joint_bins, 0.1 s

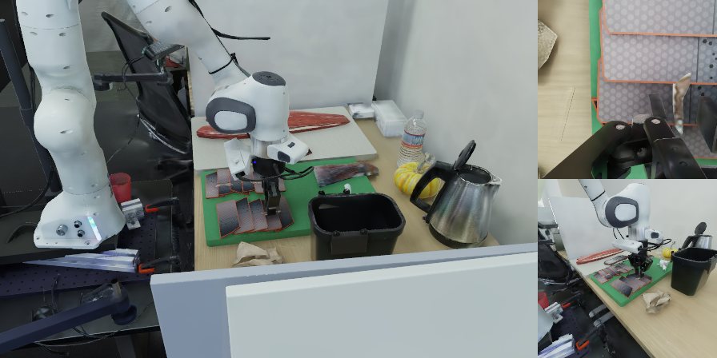R joints 3 4 -15 -147 5 152 -18, 443 -104 56, 0 0 -100, -1 100 0, 30. Camera 285 -944 741, 15 81 -57, 98 -18 0

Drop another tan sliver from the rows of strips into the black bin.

128 130 128 128 129 129 127 87
